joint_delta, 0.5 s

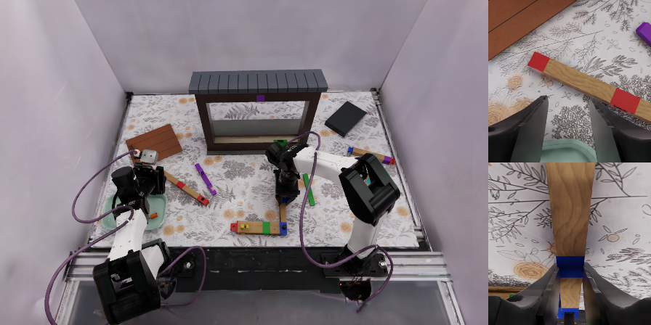R joints 39 105 66 -49 -3 40, 215 -93 24, 0 7 -100, -3 -100 -7, 20. L joints 20 54 19 3 25 17, 285 343 89, 87 -13 -47, -17 -99 -4, 39. Camera -179 23 949, 51 2 -86, 0 -100 -2

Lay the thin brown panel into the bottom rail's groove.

R498497500494509487480 L512946617984239333500
